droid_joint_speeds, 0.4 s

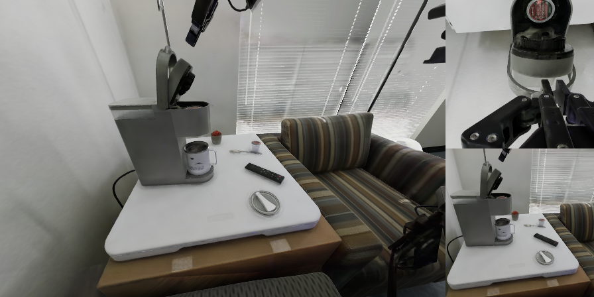R joints -37 36 57 -89 -8 139 -41, 768 174 436, 37 44 -82, -77 63 -1, 12. Camera 393 409 375, 65 -57 -50, -67 -75 -2

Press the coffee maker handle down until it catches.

[0.47, 0.24, -0.23, 0.59, -0.11, -0.21, 0.10, 1.00]
